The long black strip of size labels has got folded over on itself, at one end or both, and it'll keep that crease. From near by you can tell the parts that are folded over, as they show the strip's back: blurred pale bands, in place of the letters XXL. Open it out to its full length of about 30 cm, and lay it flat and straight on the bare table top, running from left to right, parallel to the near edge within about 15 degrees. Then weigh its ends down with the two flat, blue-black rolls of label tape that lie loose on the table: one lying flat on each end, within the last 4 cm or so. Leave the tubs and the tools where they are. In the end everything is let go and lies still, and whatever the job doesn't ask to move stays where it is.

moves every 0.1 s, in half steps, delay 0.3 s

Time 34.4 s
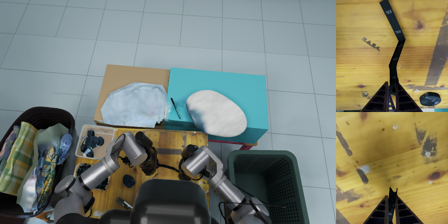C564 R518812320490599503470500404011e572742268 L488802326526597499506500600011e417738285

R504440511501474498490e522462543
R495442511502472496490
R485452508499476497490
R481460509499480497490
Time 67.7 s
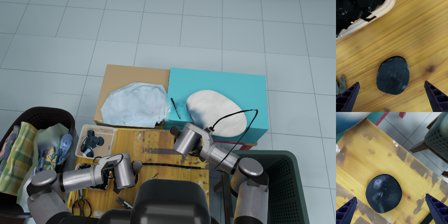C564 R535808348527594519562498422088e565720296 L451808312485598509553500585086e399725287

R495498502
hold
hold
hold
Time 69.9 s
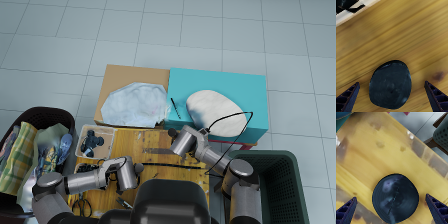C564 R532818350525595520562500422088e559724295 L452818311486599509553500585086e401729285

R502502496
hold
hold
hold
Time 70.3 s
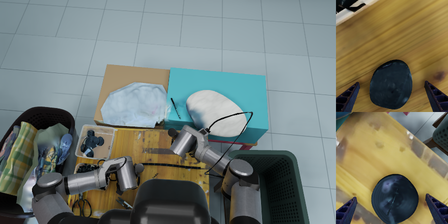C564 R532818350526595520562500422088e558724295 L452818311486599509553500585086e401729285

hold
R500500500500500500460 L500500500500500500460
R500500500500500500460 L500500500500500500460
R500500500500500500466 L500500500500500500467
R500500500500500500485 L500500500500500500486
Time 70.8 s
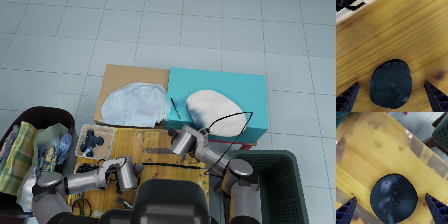C564 R532818350526595520562500422075e559724295 L452818311486599509553500585073e402729285

R500500500500500500486 L500500500500500500490
R500500500500500500487 L500500500500500500490
R500500500500500500487 L500500500500500500490
hold
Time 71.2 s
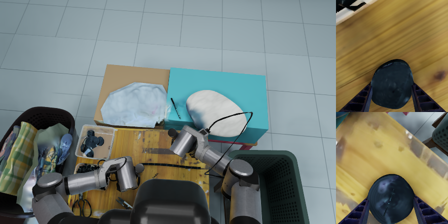C564 R532818349526595520562500422054e560723295 L452818311486599509553500585050e402728286

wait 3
R502468490500502500490 L508466511
R505434480 L515432520
R507450461502506501490 L532446550504496500490
R508480444501510503490 L537480562504492502490
R511498439499510502490 L538496555500492500490
R513500444500510500490 L535498558500492500490
R509504443500510500490 L534500556502492501490
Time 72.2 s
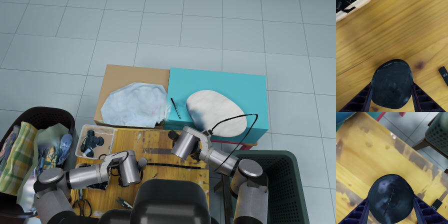C564 R534810341526595519558500419054e567723294 L458810317485598509552500586050e406727291

R511506448500510500490 L533498548503494499490
R507502466 L520498534
R506510483 L513508524500496500490
R505518489 L511518519
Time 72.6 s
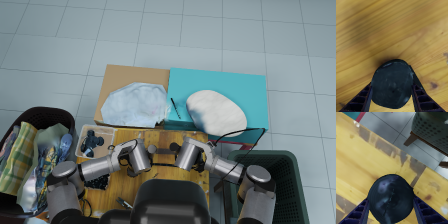C564 R536810330528595517552500414054e573725290 L465810327485598508548500588050e415728295

R503520488 L509518518
R503514495 L503512512
R501512498 L501510507
R500512500 L501510503
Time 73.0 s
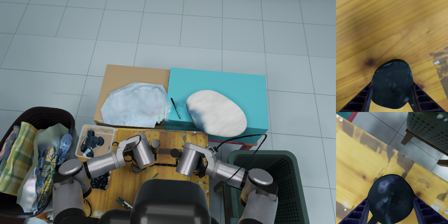C564 R537813327528595517552500414054e575726287 L467813331485599508546500589050e420728297

R498512499 L500512500
R499512502 L499512502
R497512501 L497512501
R500512500 L500512500
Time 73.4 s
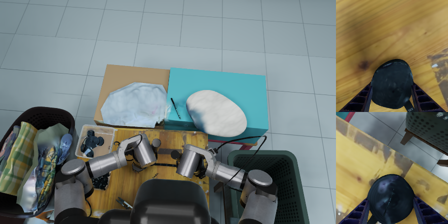C564 R538815327528594517551500414054e574727287 L468815332485598508546500589050e421729297

R498510499 L498510499
R500504500 L498504499
hold
hold
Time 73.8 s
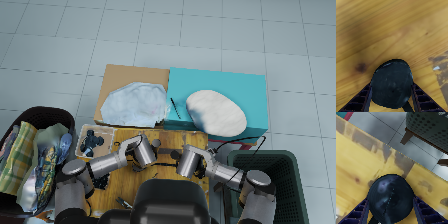C564 R537817327528594517551500414054e574728287 L468817332485598508546500589050e422729297

hold
R498502499500500500522 L498500499500498500522
R498502499500500500522 L498500499500498500522
R500500500500500500516 L499500502500500500515
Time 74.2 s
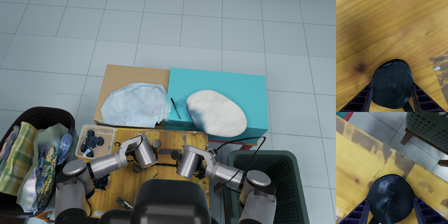C564 R537817327528594517551500414054e574728286 L468817332485599508546500589050e422730297

hold
hold
hold
hold
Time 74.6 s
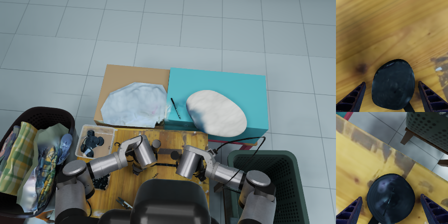C564 R537817327528594517551500414075e574727287 L467818332485598508546500589070e421729297

R500454500 L502454501
R500410500 L500410500
R498388510 L505388509
R497388507 L505388504
R497434505 L505434504
R497478505 L502478505
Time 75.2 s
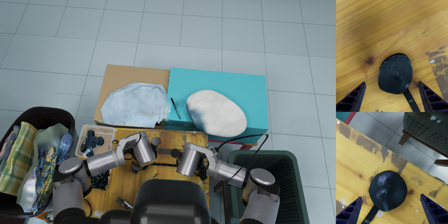C564 R537801326528595516551499414075e577723289 L467801331484598507546501589070e419725299

hold
hold
hold
hold
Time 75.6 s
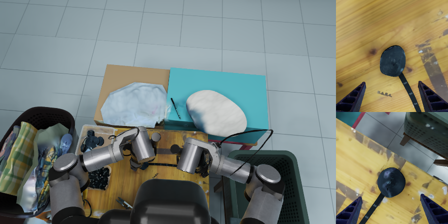C564 R537795327528595517551500414075e578720290 L468795332485599508546500589070e417722301

hold
hold
hold
hold
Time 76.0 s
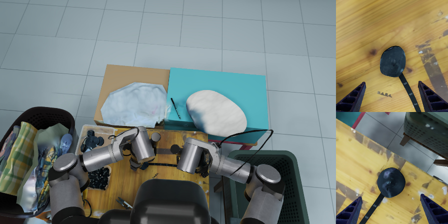C564 R537795327528594517551500414075e578720290 L468795332485598508546500589070e417722301

hold
hold
hold
hold
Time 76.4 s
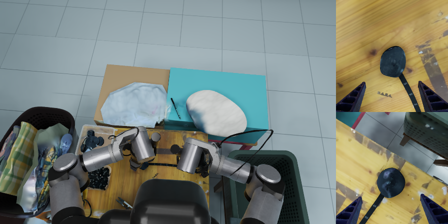C564 R537795327528594517551500414075e578720290 L468795332485598508546500589070e417722301

hold
hold
hold
hold
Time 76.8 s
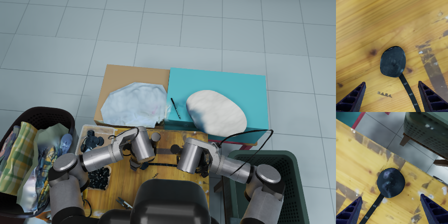C564 R537795327528594517551500414075e578720290 L468795332485598508546500589070e417722301

done
